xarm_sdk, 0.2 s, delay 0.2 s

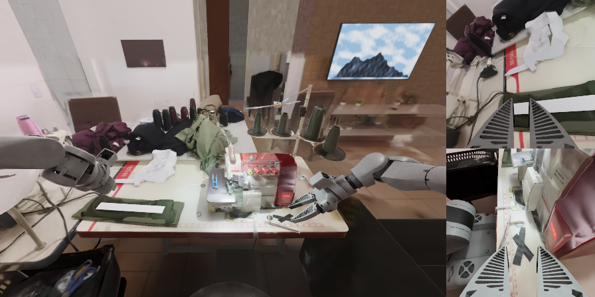R 387 -263 39, 10 64 -77, 99 -15 0, 59. L 424 483 157, 60 31 -73, -8 -89 -44, 29. Base. Camera -117 26 645, 86 0 -51, 0 -100 -1
right.set_servo_cartesian([387.2, -262.6, 39.1, -180.0, -40.1, 81.4])
right.set_gripper_position(417)
left.set_servo_cartesian([423.9, 483.3, 156.6, -149.0, -31.0, -22.0])
left.set_gripper_position(208)
base.move(0.0, 0.0, 0.0)

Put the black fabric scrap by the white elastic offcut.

right.set_servo_cartesian([388.7, -256.0, 35.8, -180.1, -40.1, 81.5])
right.set_gripper_position(440)
left.set_servo_cartesian([423.8, 483.3, 156.6, -149.0, -31.1, -22.2])
left.set_gripper_position(211)
base.move(-0.3, 0.1, 0.0)
